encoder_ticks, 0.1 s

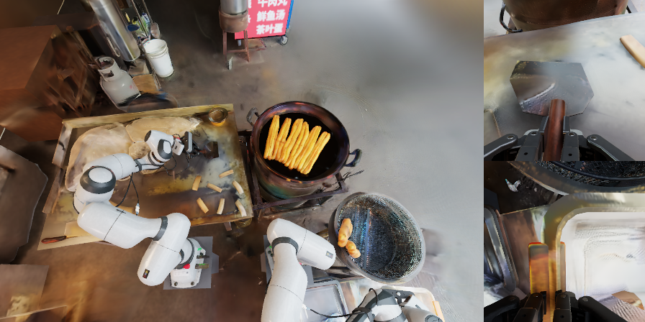R joints -29 -70 -101 -138 -89 118 -67, -269 -661 197, -2 -13 -99, -11 -98 14, 11. L joints -113 -63 124 -117 18 151 99, 601 222 170, 15 -64 -76, -99 -6 -14, 20. Camera -80 -31 1335, 46 -1 -89, -3 -100 0
1714,1248,899,482,1040,3395,1289,11,762,1337,3455,712,2254,3766,3174,20

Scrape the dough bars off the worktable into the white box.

1670,1264,981,462,1118,3356,1236,0,733,1378,3446,727,2281,3699,3180,0
